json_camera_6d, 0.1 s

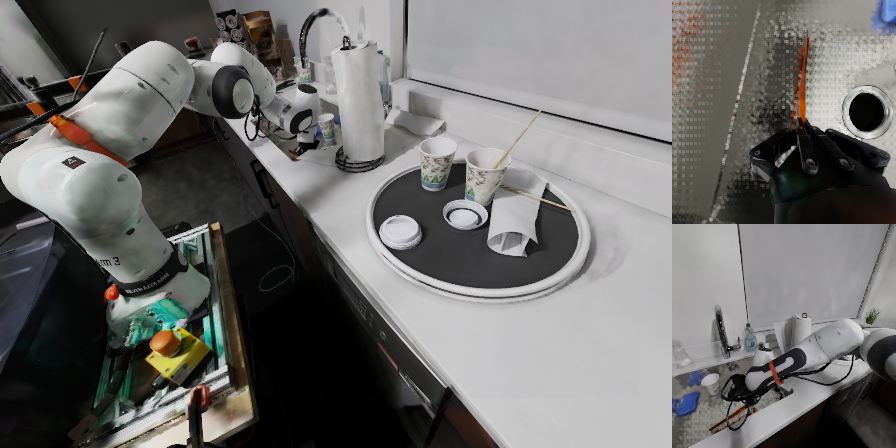R -132 -299 1241, -9 51 85, 73 -55 41, 6. Camera 477, -15 -72 -68
{"arm": {"position": [-0.132, -0.299, 1.241], "rotation": [-0.675, -0.663, 0.322, 0.731, -0.547, 0.408], "gripper": 0.006}}

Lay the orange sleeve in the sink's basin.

{"arm": {"position": [-0.132, -0.299, 1.241], "rotation": [-0.674, -0.664, 0.323, 0.733, -0.545, 0.408], "gripper": 0.003}}
